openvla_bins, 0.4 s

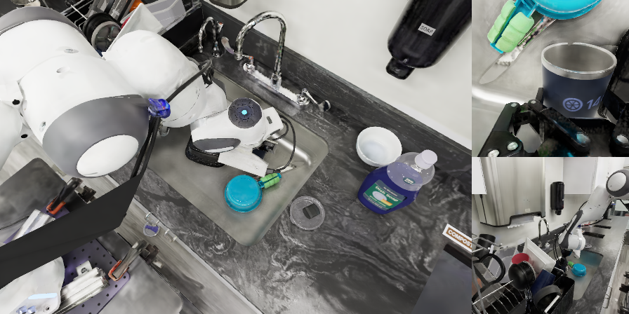R 58 -38 982, 11 16 98, -93 -32 16, 88. Camera 773, -1 -45 -89

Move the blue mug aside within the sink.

128 128 128 127 127 128 192
